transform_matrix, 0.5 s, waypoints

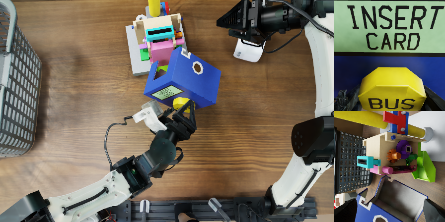R 437 -116 301, 21 81 -55, 14 -59 -80, 69. L 269 -4 190, 88 -42 -22, -6 -56 83, 56. Camera 44 41 903, 29 0 -96, -2 -100 0
right matrix: 0.968 0.138 0.211 0.437 -0.092 -0.586 0.805 -0.116 0.235 -0.798 -0.554 0.301; gripper: 0.069
left matrix: 0.471 -0.064 0.880 0.269 0.714 -0.558 -0.423 -0.004 0.518 0.828 -0.217 0.190; gripper: 0.056

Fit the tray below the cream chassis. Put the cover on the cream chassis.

right matrix: 0.973 0.120 0.199 0.435 -0.091 -0.592 0.801 -0.113 0.214 -0.797 -0.565 0.298; gripper: 0.070
left matrix: 0.309 0.021 0.951 0.282 0.529 -0.835 -0.153 0.017 0.791 0.550 -0.269 0.176; gripper: 0.015
